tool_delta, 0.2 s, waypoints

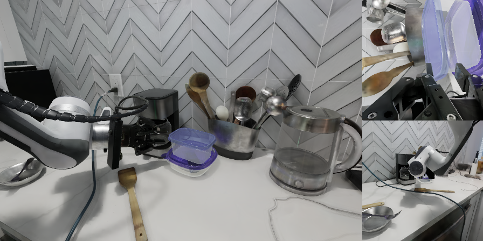R -71 273 558, 92 21 34, -20 98 -6, 35. Camera 400, -1 36 93, 100 3 0

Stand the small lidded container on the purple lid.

R506485462481501499501
